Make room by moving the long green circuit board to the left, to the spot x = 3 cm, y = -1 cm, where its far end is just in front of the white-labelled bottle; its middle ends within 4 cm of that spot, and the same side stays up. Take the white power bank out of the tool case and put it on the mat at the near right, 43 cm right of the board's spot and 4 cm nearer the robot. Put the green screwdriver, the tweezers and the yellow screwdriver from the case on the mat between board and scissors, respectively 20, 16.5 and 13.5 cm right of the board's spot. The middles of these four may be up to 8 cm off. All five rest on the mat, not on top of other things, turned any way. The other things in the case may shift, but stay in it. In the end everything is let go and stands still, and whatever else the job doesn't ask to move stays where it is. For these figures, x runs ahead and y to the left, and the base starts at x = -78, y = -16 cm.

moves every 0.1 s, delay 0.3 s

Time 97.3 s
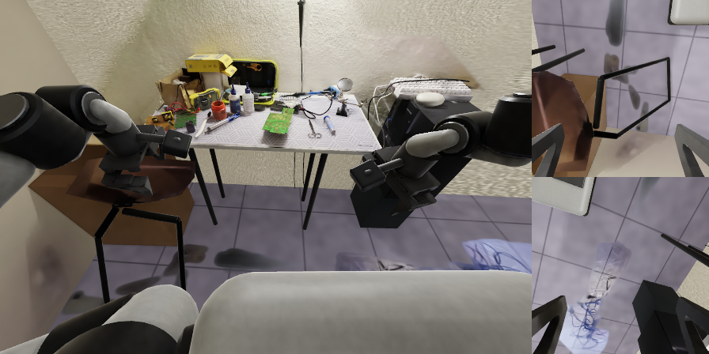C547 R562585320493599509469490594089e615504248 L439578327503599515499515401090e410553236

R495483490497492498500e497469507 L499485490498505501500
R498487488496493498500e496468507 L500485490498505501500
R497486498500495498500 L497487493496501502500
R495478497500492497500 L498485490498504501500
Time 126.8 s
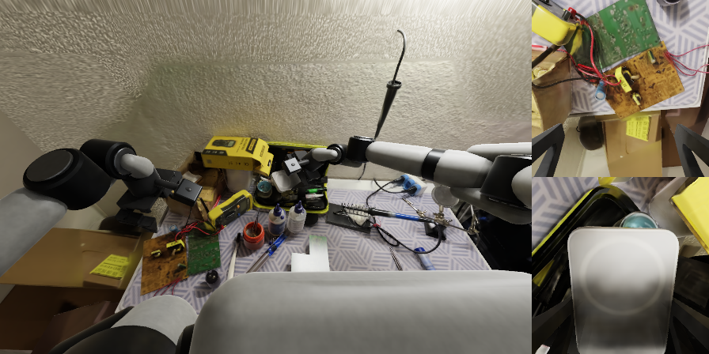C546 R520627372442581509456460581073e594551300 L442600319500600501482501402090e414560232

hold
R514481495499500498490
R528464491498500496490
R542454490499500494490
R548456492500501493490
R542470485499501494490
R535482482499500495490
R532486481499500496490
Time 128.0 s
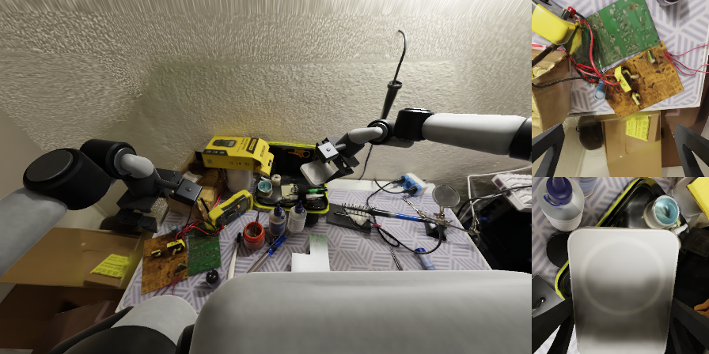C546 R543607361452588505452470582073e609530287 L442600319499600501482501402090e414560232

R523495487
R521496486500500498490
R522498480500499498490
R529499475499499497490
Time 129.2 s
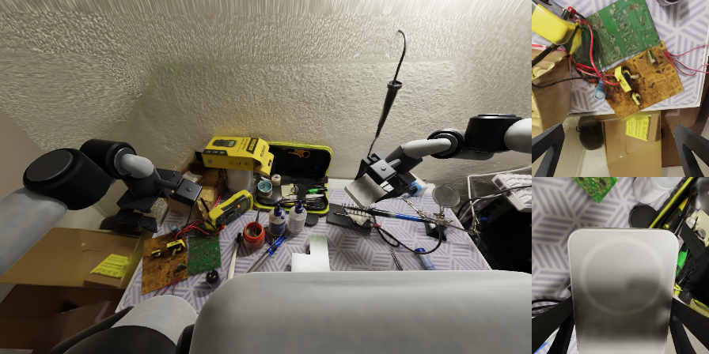C546 R569605341461592500448479583073e617517268 L442600319499600501482501402090e414560232

R523500484
R521499484500500498490
R522499481500498497490
R529498477499499496490
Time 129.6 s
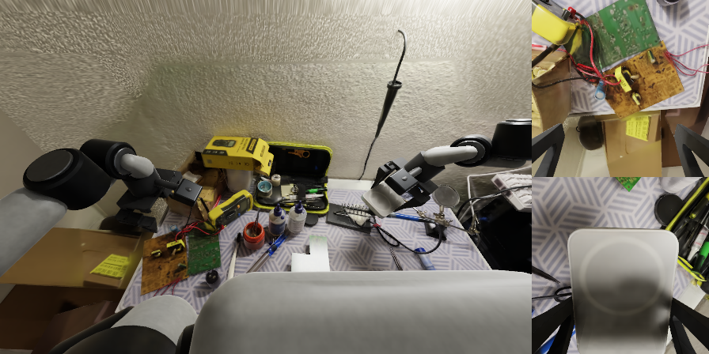C546 R580605333466594498448482583073e618513260 L442600319500600501482501402090e414560232

R522499484
R521499484500500498490
R525500480500499497490
R532500476499500496490
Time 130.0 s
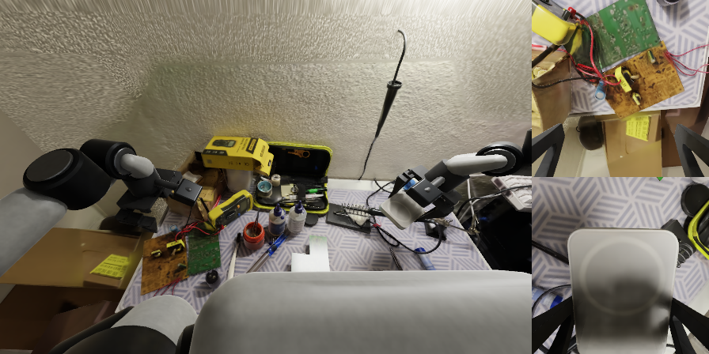C546 R588605325469595497447485583073e618510254 L442600319500600501482501402090e414560232

R522500484499500497490
R521499485500500497490
R525499480500499497490
R532499475499500497490
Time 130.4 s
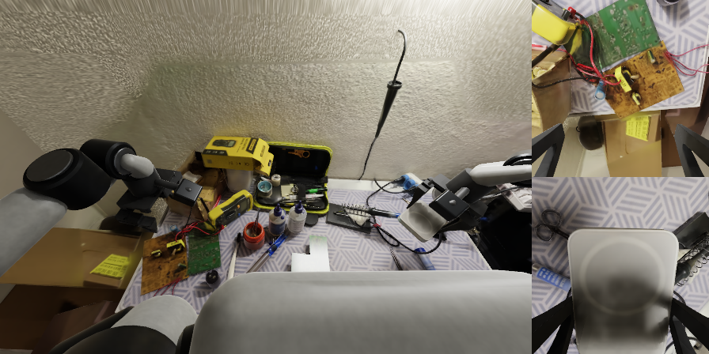C546 R596605319472596496445488583073e617508250 L442600319500600501482501402090e414560232

R524500484499501497490
R521501484499500497490
R524503479499499497490
R530503474498500497490
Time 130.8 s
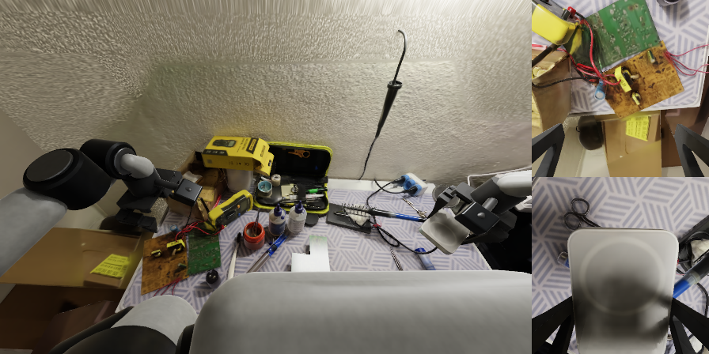C546 R606605311476597495445491583073e617506245 L442600319500600501482501402090e414560232

R525502481499501497490
R520506482499500497490
R522510479498499496490
R528513473497499496490
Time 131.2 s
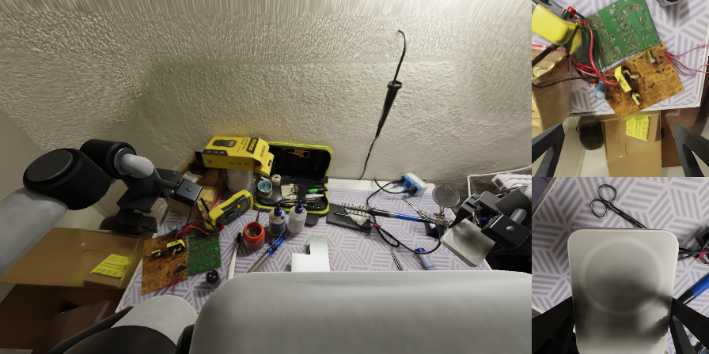C546 R616605305481598494444494583073e616505242 L442600319500600501482501402090e414560232

R521508480498500497490
R517513483
R517521484
R523527479
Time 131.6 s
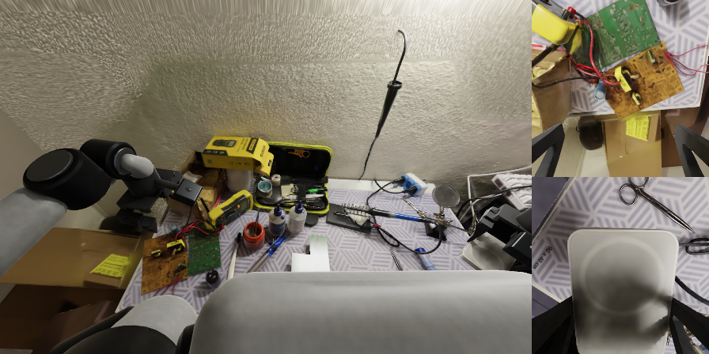C546 R624609298486599492443498582073e616505241 L442600319500600501482501402090e414560232

R512518483
R506521489
R506529492
R509538490
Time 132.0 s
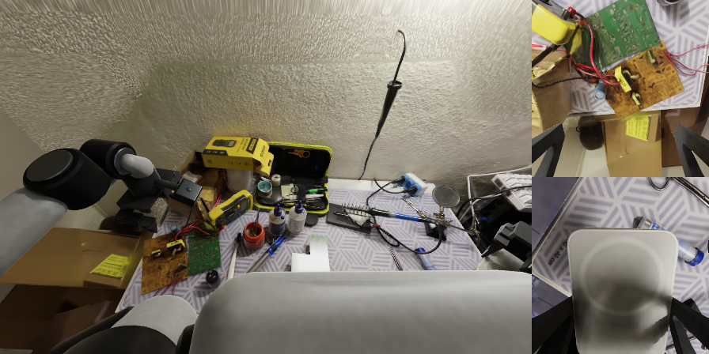C546 R632616291487599492444499583073e617507243 L442600319500600501482501402090e414560232

R506526491
R504525492
R505527494
R507529492
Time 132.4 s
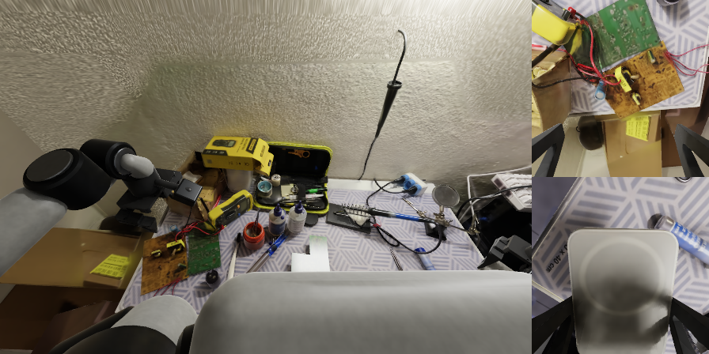C546 R635626289486599492444498583073e618511249 L442600319500600501482501402090e414560232

R503524493
R502513496
R502511498
R501511499
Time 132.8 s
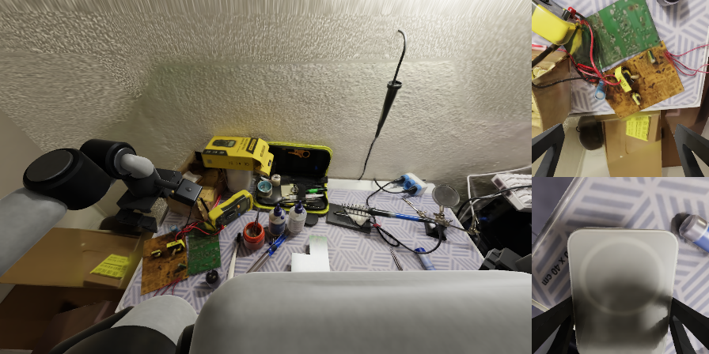C546 R637636287485599492444499583073e620517253 L442600319500600501482501402090e414560232

R501513498
R500511497
R501508498
R501507499
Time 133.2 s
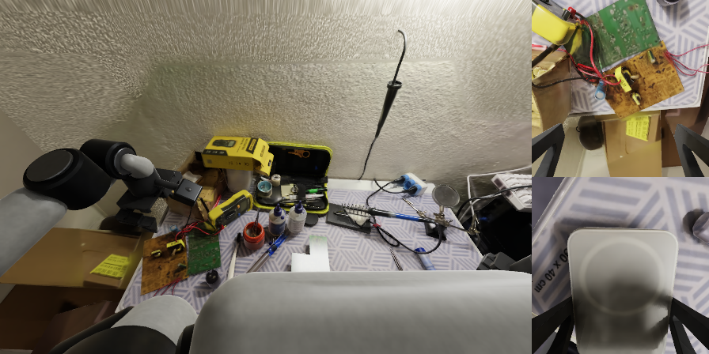C546 R637640287485599492444499583073e620520256 L442600319500600501482501402090e414560232

R501508499
R501509499
R500507498e504506499
R501504498499500500518e503503497
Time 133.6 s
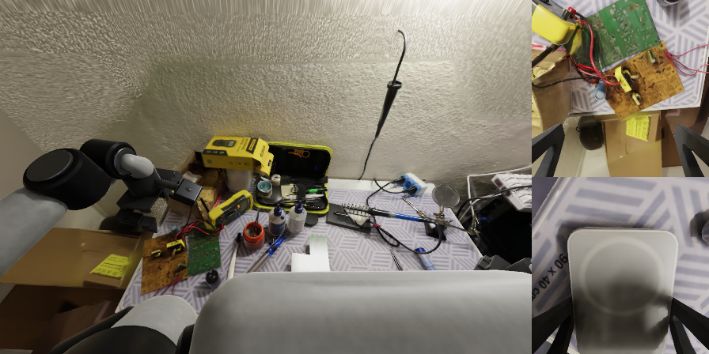C546 R637643286485599491444499583073e621522257 L442600319500600501482501402090e414560232

R501502493498500500518
R502502486497500500517
R501501492
R501500494
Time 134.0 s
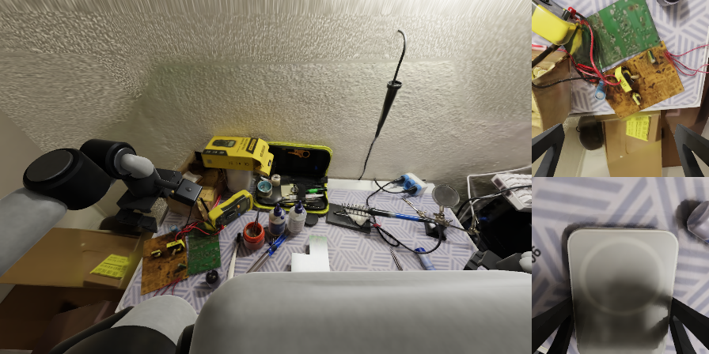C546 R637645290485599494443497582080e621525258 L442600319500600501482501402090e414560232

R501501495
R501500496
R500500498
hold
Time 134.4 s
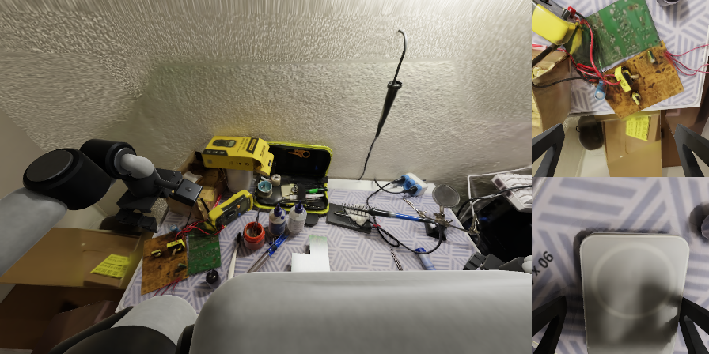C546 R637646288485599492444498583089e622525258 L442600319500600501482501402090e414560232

hold
hold
R500480500
R500460501
R499443507501503499500
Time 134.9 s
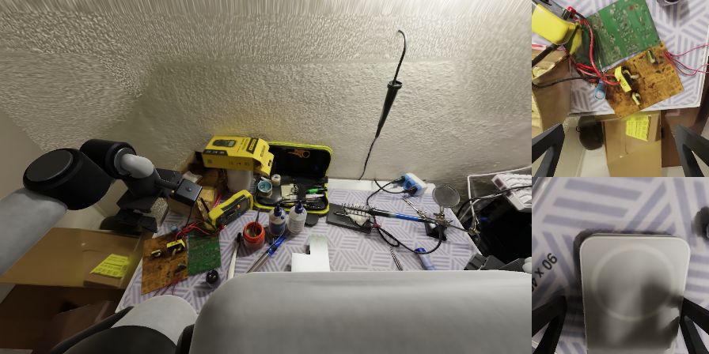C546 R637646287485599492443498582089e621524257 L442600319500600501482501402090e414560232

R498439513503506498500
R489440517503506499500
R486443517502506499500
R481458523502505500460
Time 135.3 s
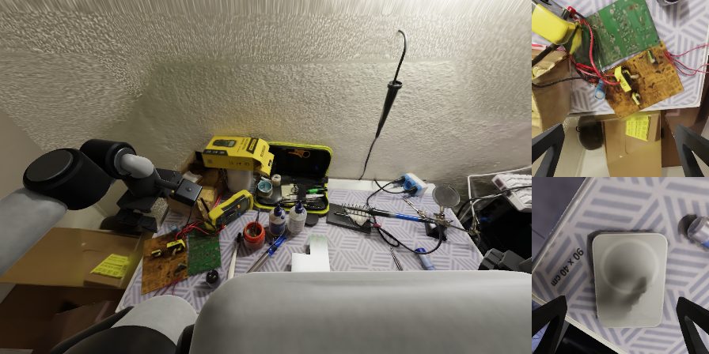C546 R637632286486599490445501584089e620515251 L442600319500600501482501402090e414560232

R478471527502504500460
R475478529502504500460
R483485520502502500469
R484489521502502499485
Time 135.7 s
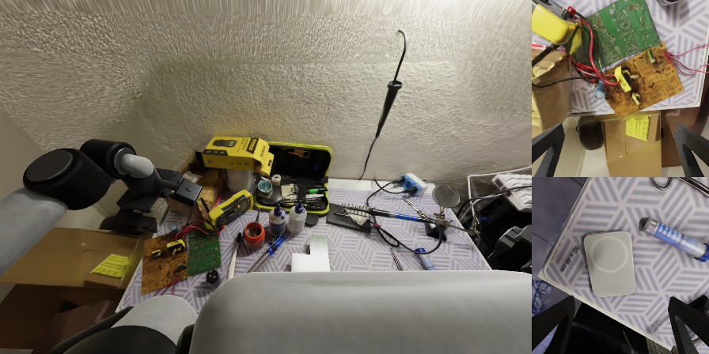C546 R632614291487599491452501588065e616504241 L442600319500600501482501402090e414560232

R480492524501504499500
R469491531502503500500
R479493523
R479494523502501501500
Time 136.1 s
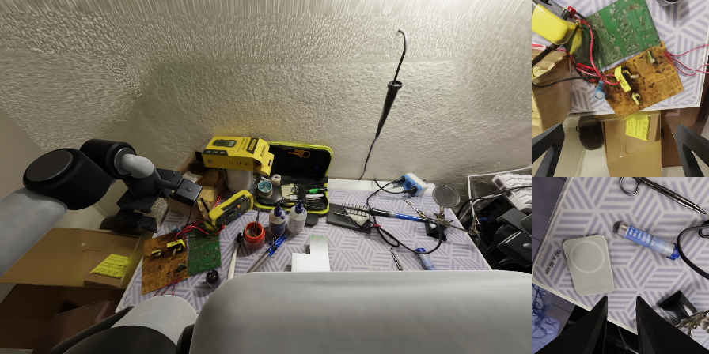C546 R626610297488599492456501590023e615503240 L442600319500600501482501402090e414560232

R476496526501503500500
R469496533501503500500
R474496524
R478496522501501501500
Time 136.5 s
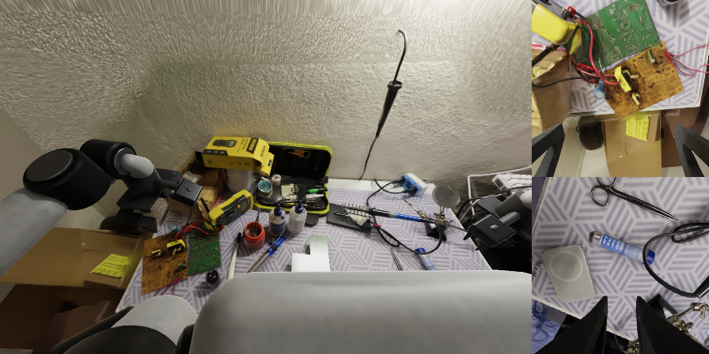C546 R617608306488599494461501592023e616504241 L442600319500600501482501402090e414560232

R477495525501503500500
R468495532502502500500
R473495522
R477496521501501501500
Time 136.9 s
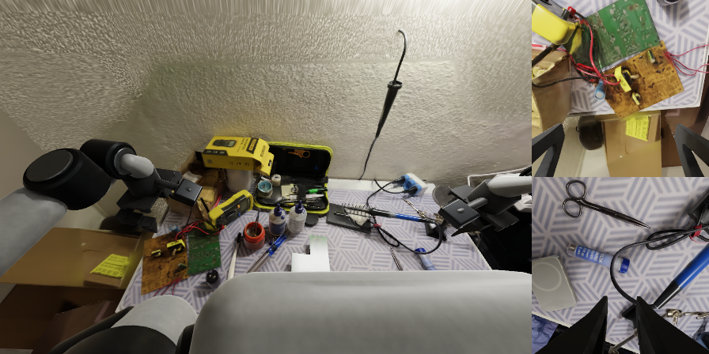C546 R610609314489599494465502594023e617506245 L442600319500600501482501402090e414560232

R476496525501503500500
R468495532501503500500
R475495521
R476495520501500501500
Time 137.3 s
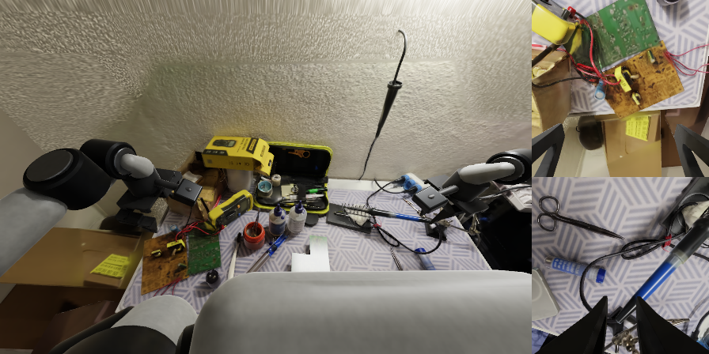C546 R601609322489599495468501595023e618509250 L442600319500600501482501402090e414560232

R474495524501502500500
R467495531501503500500
R475495521
R476495519501501501500
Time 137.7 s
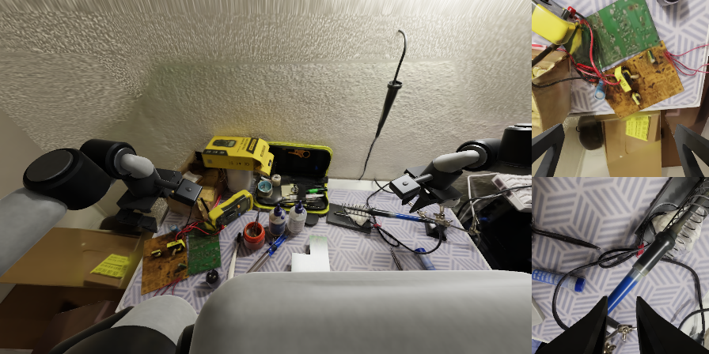C546 R593609331490599496472501596023e619513257 L442600319500600501482501402090e414560232

R476495524
R468494531501502501500e498520527
R475495520e499515517
R477500515500502501500
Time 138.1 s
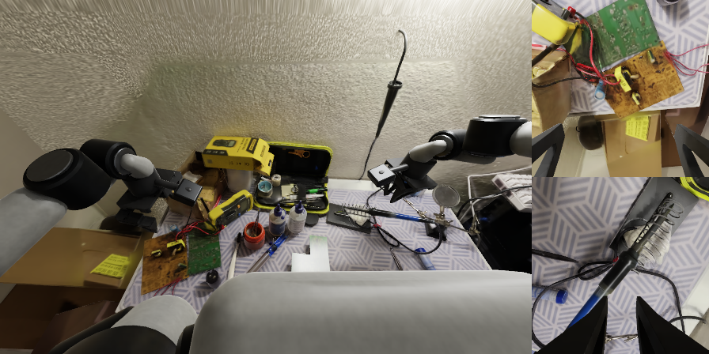C546 R584608339491600497475501597023e618517264 L442600319500600501482501402090e414560232

R475504515498503500500
R466499526500502500500
R476496519
R478496519501501501500
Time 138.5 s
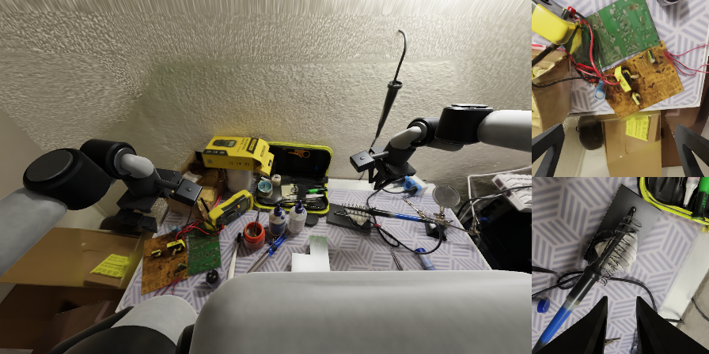C546 R577607347490600499478499598023e617522271 L442600319500600501482501402090e414560232

R477497523501503500500
R470496530501503500500
R473496518
R476500518501501500500
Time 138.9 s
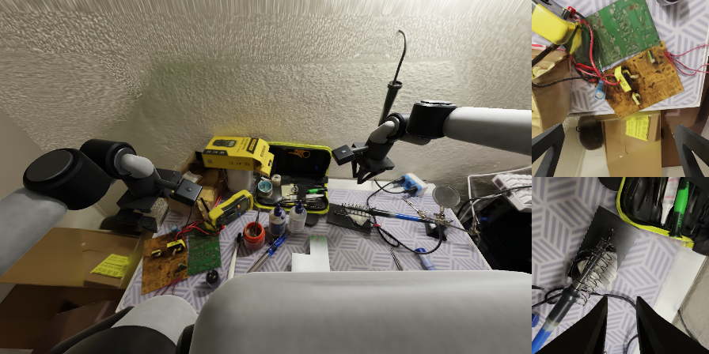C546 R568608353490600498481501598023e614527280 L442600319500600501482501402090e414560232

R478504523501503499500
R471506527501503500500
R471515519
R480524510
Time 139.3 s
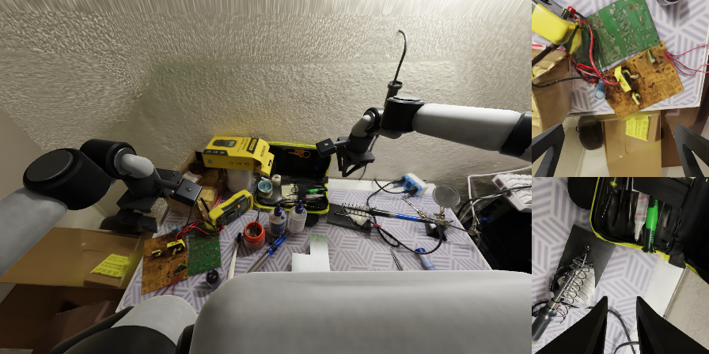C546 R560609363492600499486500599023e608533289 L442600319500600501482501402090e414560232

R489527504
R492522502
R493516503
R491512502
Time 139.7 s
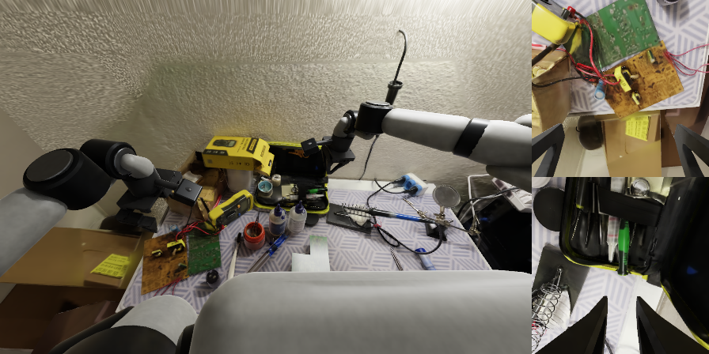C546 R552616370492600500488499599023e601540296 L442600319500600501482501402090e414560232

R494510501
R495508500
R495506500
R495506501
